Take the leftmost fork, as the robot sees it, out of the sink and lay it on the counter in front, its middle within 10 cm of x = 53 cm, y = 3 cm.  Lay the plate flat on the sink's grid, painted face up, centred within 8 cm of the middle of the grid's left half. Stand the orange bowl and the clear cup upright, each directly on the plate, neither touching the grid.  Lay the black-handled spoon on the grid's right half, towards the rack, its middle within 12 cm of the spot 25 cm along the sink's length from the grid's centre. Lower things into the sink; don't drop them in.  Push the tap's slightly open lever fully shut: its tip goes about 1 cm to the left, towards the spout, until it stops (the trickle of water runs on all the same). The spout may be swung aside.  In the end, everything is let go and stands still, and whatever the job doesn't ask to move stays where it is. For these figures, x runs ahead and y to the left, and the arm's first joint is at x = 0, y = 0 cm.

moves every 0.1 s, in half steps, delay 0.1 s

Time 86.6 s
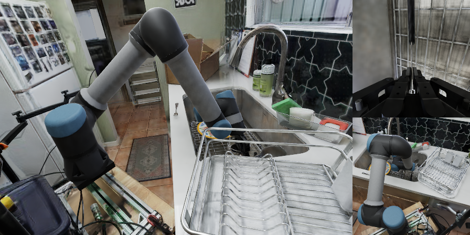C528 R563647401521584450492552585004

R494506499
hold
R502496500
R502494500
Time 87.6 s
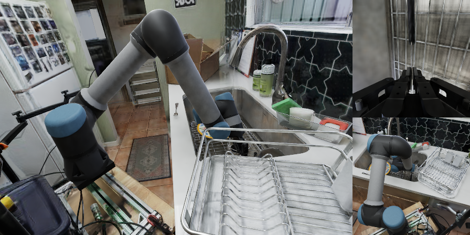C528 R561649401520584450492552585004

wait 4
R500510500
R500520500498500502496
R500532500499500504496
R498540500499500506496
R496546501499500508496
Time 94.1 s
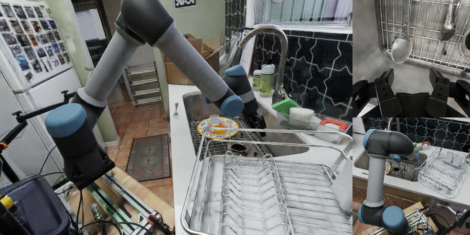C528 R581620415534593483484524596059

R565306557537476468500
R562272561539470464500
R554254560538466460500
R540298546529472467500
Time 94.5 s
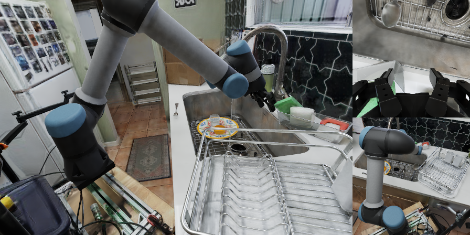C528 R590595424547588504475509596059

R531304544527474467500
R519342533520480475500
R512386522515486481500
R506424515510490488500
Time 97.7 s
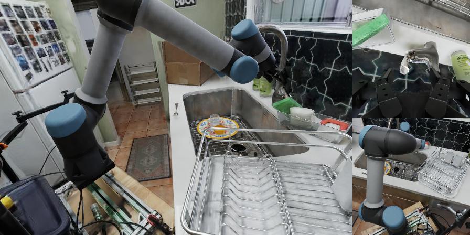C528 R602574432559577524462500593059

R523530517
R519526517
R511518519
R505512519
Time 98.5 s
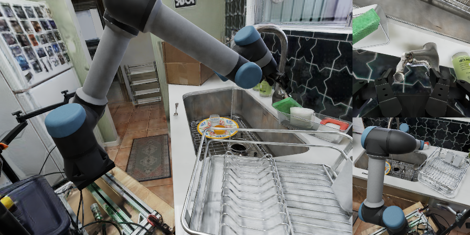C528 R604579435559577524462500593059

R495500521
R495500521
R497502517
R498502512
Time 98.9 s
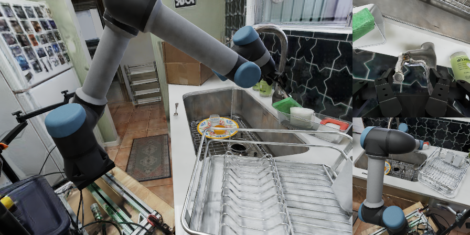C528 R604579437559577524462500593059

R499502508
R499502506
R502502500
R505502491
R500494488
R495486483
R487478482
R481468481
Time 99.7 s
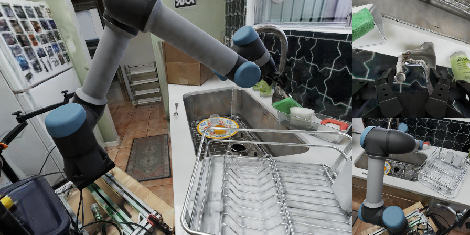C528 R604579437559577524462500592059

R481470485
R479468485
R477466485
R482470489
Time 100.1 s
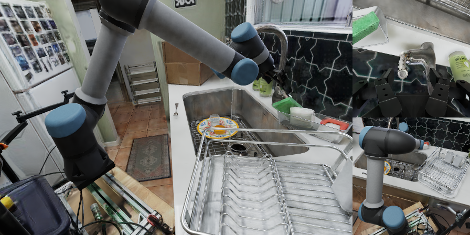C528 R601576435559577524462500592059

R480468487
R478466487
R480470487
R478468487
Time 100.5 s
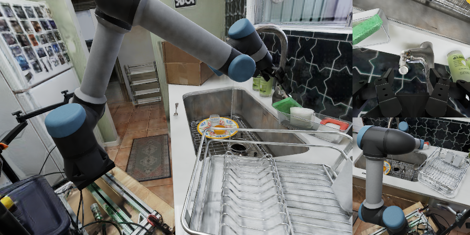C528 R599573434559577524462500592059

R475466486
R480470487
R486478490
R491484491
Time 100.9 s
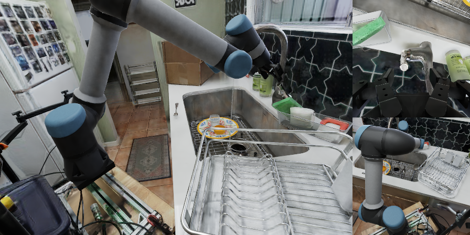C528 R596569433559577524462500592059

R495490495
R497492494
R499494496
R499494496
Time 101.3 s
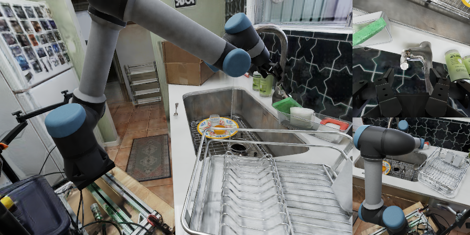C528 R596568433559577524462500592059

R499496496
hold
hold
hold
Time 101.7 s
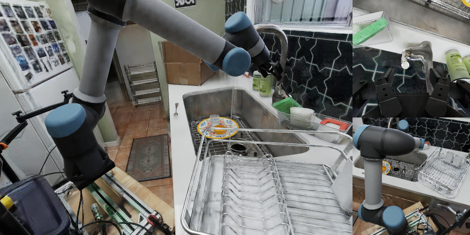C528 R596568432559577524462500592059

hold
hold
hold
hold
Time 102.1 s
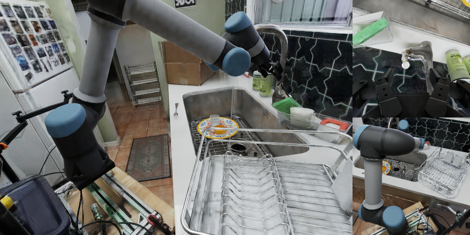C528 R596568432559577524462500592059

hold
hold
hold
hold
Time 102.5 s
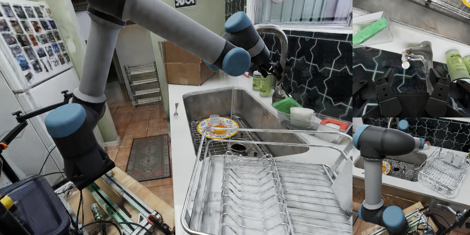C528 R596568432559577524462500592059

hold
hold
hold
hold
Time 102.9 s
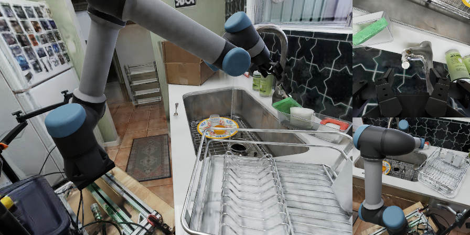C528 R596568432559577524462500592059

done
